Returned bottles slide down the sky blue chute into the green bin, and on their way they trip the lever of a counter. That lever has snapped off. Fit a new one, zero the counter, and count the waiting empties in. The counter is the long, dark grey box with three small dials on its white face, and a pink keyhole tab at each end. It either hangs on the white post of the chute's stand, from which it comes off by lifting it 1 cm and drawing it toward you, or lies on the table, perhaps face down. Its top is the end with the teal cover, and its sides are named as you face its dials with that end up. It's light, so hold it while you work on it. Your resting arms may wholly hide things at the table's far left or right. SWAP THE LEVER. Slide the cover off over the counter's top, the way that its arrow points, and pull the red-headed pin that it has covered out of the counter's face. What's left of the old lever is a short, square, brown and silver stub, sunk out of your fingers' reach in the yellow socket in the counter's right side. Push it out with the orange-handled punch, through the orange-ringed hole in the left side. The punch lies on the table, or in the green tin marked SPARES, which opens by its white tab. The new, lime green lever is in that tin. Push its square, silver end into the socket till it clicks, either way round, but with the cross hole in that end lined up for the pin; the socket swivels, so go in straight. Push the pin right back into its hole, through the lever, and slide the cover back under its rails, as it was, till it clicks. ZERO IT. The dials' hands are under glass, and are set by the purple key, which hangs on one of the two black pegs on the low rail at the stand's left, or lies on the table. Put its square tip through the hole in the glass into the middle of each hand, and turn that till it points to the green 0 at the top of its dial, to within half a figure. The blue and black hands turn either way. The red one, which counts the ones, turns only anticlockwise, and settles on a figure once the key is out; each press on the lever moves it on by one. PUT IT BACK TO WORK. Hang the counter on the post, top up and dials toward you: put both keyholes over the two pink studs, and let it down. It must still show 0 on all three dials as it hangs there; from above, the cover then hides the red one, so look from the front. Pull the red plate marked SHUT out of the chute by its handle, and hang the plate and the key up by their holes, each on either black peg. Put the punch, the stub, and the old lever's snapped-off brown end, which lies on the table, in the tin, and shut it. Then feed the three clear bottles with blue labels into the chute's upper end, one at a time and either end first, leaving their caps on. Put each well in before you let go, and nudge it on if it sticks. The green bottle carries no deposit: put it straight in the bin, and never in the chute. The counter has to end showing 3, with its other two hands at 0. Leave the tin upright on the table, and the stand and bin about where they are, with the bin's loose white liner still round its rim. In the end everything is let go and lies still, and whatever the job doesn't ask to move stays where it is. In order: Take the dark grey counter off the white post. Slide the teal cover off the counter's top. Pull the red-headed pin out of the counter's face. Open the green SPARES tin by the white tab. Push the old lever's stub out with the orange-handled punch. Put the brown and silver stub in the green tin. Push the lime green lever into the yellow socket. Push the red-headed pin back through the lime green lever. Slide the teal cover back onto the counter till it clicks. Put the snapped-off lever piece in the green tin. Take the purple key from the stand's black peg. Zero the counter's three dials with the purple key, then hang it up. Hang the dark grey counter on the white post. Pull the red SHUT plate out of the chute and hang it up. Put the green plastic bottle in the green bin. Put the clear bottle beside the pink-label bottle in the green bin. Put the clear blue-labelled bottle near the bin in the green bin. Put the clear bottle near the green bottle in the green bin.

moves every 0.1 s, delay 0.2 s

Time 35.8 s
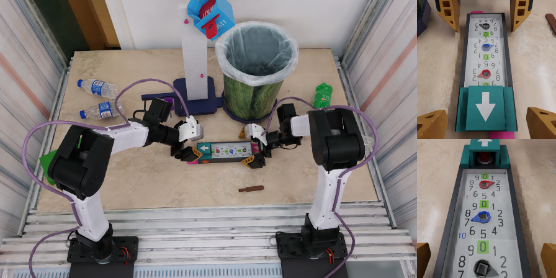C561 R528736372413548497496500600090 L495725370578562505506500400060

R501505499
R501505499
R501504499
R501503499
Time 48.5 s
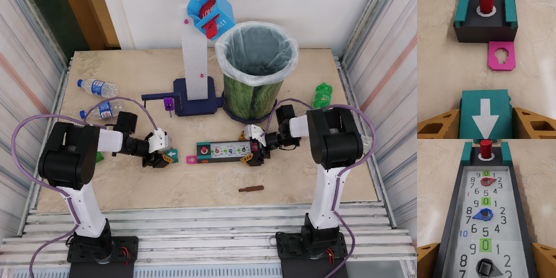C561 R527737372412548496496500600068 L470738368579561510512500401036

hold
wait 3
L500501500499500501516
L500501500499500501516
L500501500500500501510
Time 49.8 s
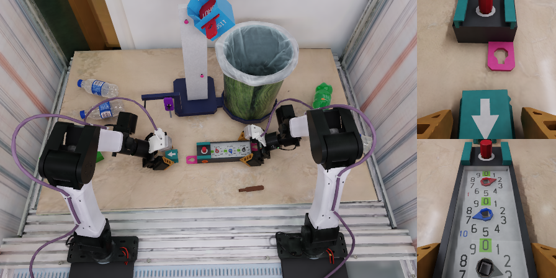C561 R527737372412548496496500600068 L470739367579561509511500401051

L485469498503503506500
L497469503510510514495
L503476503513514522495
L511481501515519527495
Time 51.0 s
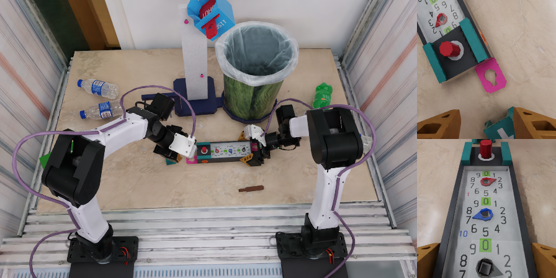C561 R527737372412548496496500600068 L481727366541591506460524412037

L509489510522520533500
L507496510520519535500
L506497511520519536500
L506497512519518536500
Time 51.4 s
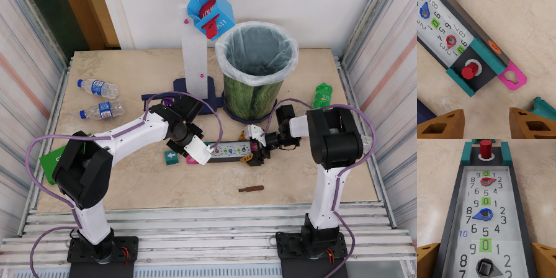C561 R527737372412548496496500600068 L490722367521596519434528430032

L506497511519518535500
L505500509516516530500
L503503506512514526500
L497505508509509520500
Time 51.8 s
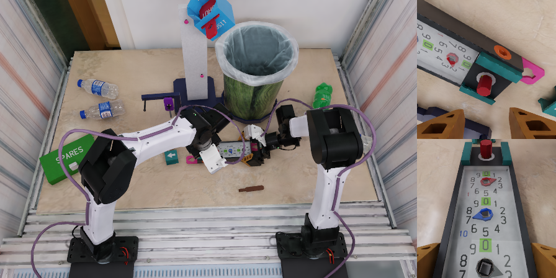C561 R527737372412548496496500600068 L497724368499595532415516450032

L493506512508505516500
L490501511507503512500
L493495510506502508500
L495491508506501506500
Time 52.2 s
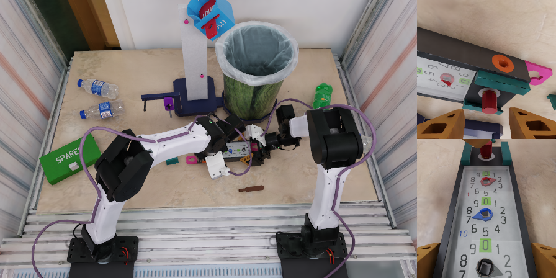C561 R527737372412548496496500600068 L499729368488592537409504459032

L496491508505501505500
L496491508505500505500
L496491507505500505500
L496493506504500504500
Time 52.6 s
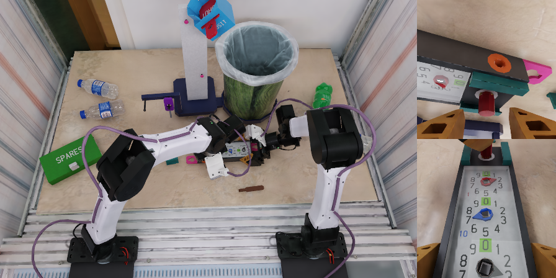C561 R527737372412548496496500600068 L498730369486592538408502460032

L495497502502500504500
L496499500501500503500
L498500499
hold
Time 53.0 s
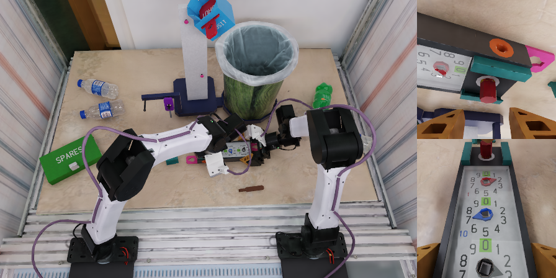C561 R527737372412548496496500600068 L497728371483590541408501460032

hold
hold
hold
hold
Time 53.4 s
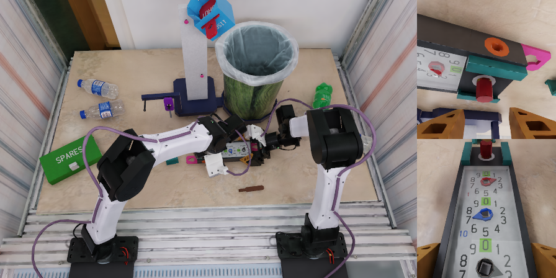C561 R527737372412548496496500600068 L497728371482589542408500460032

L501505501
L501510501500501500500
L502510501
L501511502
L501511503501500500500
L501512504
L501511504
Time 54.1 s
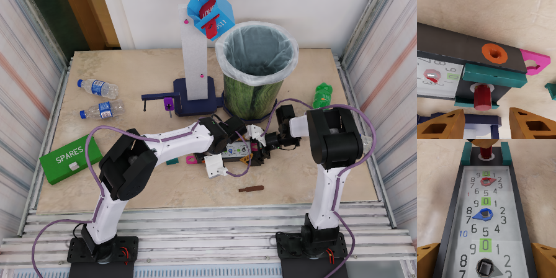C561 R527737372412548496496500600068 L496730370481589541408498461032

L501510505
L500510506502500498500
L499511506502500498500
L498511505
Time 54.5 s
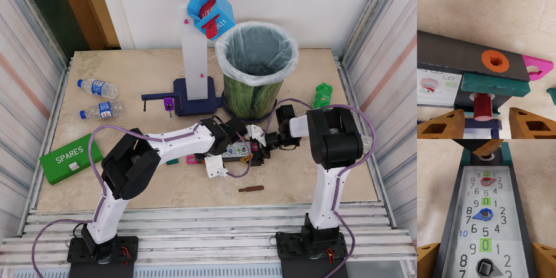C561 R527737372412548496496500600068 L497731371480589540408497461032

L498510504
L498508503
L497508503
L497507503
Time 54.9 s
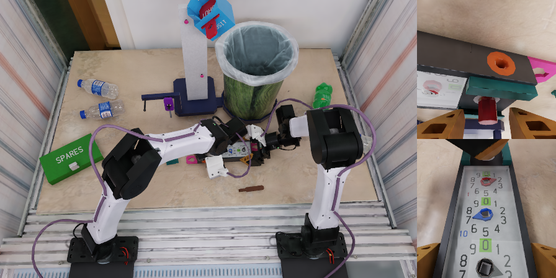C561 R527737372412548496496500600068 L497732371481589541408498461032

L497507503
L498505502
L499503503
L499501503
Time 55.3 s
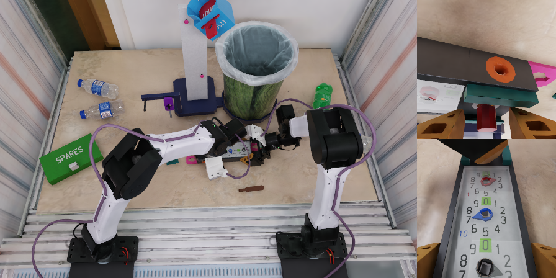C561 R527737372412548496496500600068 L497734371481589541408498462032

L498500502
L498500501
hold
hold
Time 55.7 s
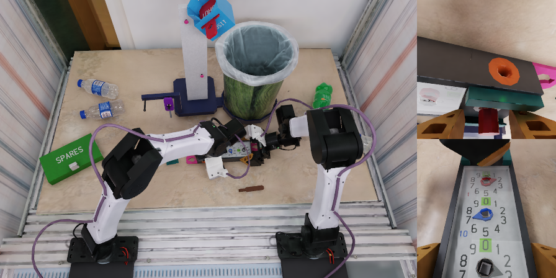C561 R527737372412548496496500600068 L497734372482589542408499461032

hold
L500500500500500500495
L500500500500500500495
L500500500500500500490
L500500499500500500490
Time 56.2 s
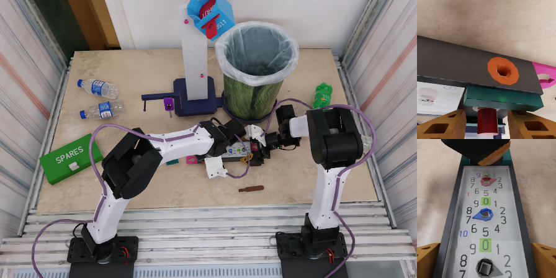C561 R527737372412548496496500600068 L497734372482589542408499461028

L499500500500500500490
L499500500500499500491
L500500500500500500492
L500499500500500500493
